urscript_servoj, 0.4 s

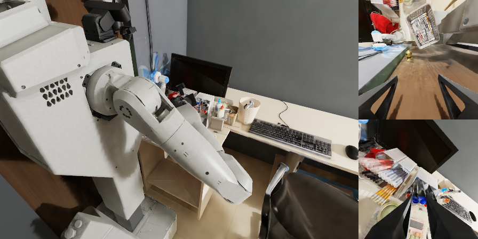R joints -6 -53 37 137 -38 -51 -44, 484 -172 222, 92 3 -40, 26 -81 53, 30. L joints 2 190 -5 -125 97 -10 58, 393 213 489, -1 -3 -100, -100 1 1, 89. Camera -375 -568 832, 68 38 -62, 49 -87 0
servoj([-0.1031, -0.9168, 0.6533, 2.3829, -0.6575, -0.8874, -0.7672]) # right
rq_move(171) # right
servoj([0.0336, 3.3213, -0.0854, -2.1868, 1.6887, -0.1812, 1.0103]) # left
rq_move(2) # left

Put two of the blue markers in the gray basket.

servoj([0.0365, -0.9989, 0.6010, 2.5345, -0.6657, -0.8565, -0.8487]) # right
rq_move(255) # right
